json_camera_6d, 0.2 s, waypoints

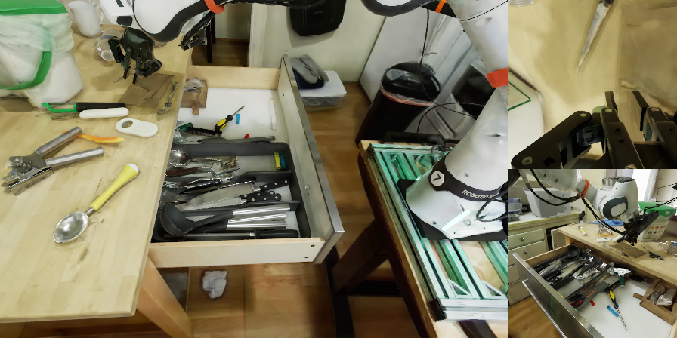R -346 -261 714, -51 52 68, 85 42 32, 22. Camera 425, 6 -65 -76
{"arm": {"position": [-0.346, -0.261, 0.714], "rotation": [0.118, -0.747, 0.654, 0.850, 0.417, 0.322], "gripper": 0.022}}

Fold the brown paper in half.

{"arm": {"position": [-0.328, -0.281, 0.688], "rotation": [0.118, -0.750, 0.651, 0.858, 0.407, 0.313], "gripper": 0.022}}
